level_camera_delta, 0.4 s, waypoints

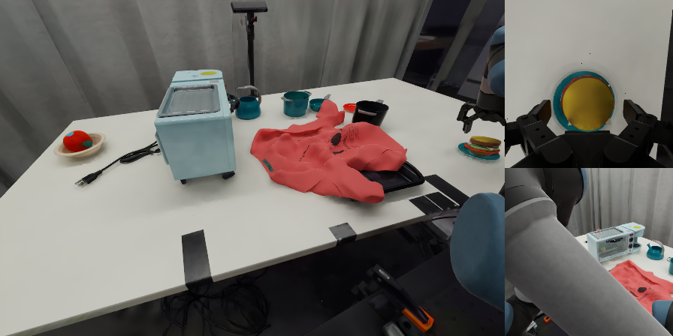R 710 340 557, 37 93 -1, 43 -18 -88, 85. Camera 407, -2 63 78, 100 4 0

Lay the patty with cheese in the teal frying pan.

R504516499500499501456
